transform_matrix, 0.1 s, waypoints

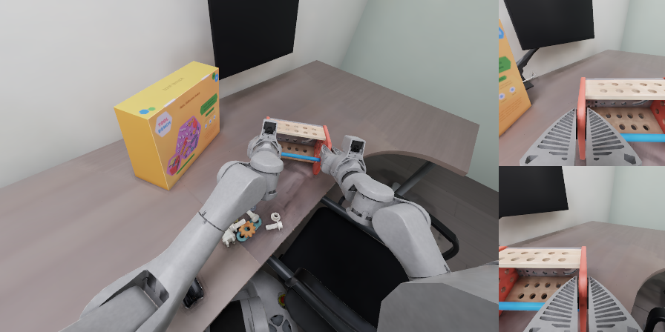R 518 -412 152, 88 -28 -38, -31 -95 0, 15. L 590 -193 153, 86 -28 -44, -31 -95 0, 15. Base. Head -12 48. Camera 48 11 625, 65 -19 -74, -18 -98 9
right matrix: 0.364 -0.309 0.879 0.518 -0.121 -0.951 -0.284 -0.412 0.924 -0.003 -0.383 0.152; gripper: 0.015
left matrix: 0.414 -0.307 0.857 0.590 -0.136 -0.952 -0.276 -0.193 0.900 -0.002 -0.436 0.153; gripper: 0.015
base: 0.000 0.000 0.000
head: -0.203 0.842

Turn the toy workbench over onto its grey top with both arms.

right matrix: 0.475 -0.306 0.825 0.526 -0.155 -0.952 -0.263 -0.412 0.866 -0.003 -0.500 0.156; gripper: 0.000
left matrix: 0.527 -0.307 0.792 0.598 -0.172 -0.952 -0.255 -0.192 0.832 -0.002 -0.554 0.156; gripper: 0.000
base: -0.001 0.001 0.000
head: -0.203 0.841
